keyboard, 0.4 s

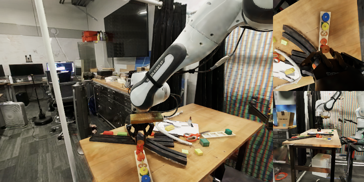R 12 406 585, 0 100 -3, -99 -1 -16, 35. Camera 508, 0 24 97, 100 2 0

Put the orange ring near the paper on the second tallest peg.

> a1 f28 s4 x35
